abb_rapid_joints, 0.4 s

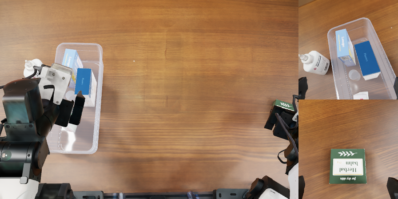R joints -31 50 17 -16 -8 -9, 223 -363 83, 62 -23 -75, -35 -94 -1, 94. L joints -1 44 41 -38 3 19, 261 238 214, 75 -6 -66, -27 -94 -22, 95. Camera 6 38 904, 31 -2 -95, -2 -100 1
T_ROB_R: MoveAbsJ [-31.0,50.2,17.4,-15.8,-8.0,-9.3], vmax, fine, tool0;
T_ROB_R: g_MoveTo 94.5;
T_ROB_L: MoveAbsJ [-1.3,43.6,40.6,-38.0,3.1,19.5], vmax, fine, tool0;
T_ROB_L: g_MoveTo 94.8;

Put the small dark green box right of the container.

T_ROB_R: g_MoveTo 95.6;
T_ROB_L: MoveAbsJ [-3.4,33.3,28.5,-26.0,-1.4,-0.4], vmax, fine, tool0;
T_ROB_L: g_MoveTo 95.6;
